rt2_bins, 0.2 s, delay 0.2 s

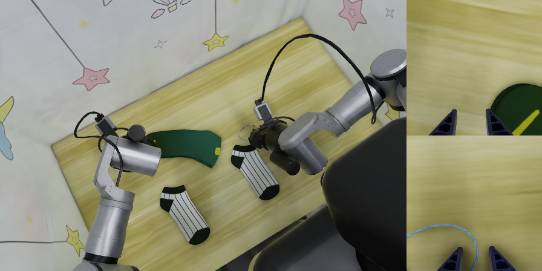R 321 -146 12, 55 -6 -83, -11 -99 0, 25. L 477 241 74, 40 6 -91, 14 -99 0, 27. Camera 177 166 1002, 22 -14 -97, -55 -83 0

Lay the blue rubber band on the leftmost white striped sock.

0 128 128 130 128 125 128 231 128 128 128 128 128 128 185
